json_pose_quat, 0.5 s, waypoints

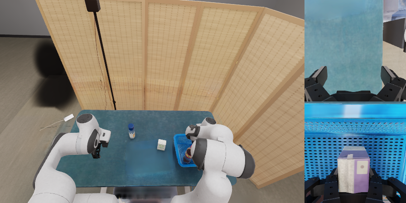R 468 -402 90, -2 1 -100, 9 -100 -2, 38. L 297 292 298, 0 0 -100, -100 0 0, 85. Camera -85 -13 1155, 69 0 -72, 3 -100 3
{"right": {"position": [0.468, -0.402, 0.090], "rotation": [0.008, -0.999, -0.047, 0.009], "gripper": 0.038}, "left": {"position": [0.297, 0.292, 0.298], "rotation": [0.002, 0.706, -0.708, -0.001], "gripper": 0.085}}

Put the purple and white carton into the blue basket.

{"right": {"position": [0.476, -0.406, 0.071], "rotation": [0.004, -0.999, -0.049, 0.001], "gripper": 0.000}, "left": {"position": [0.297, 0.293, 0.298]}}
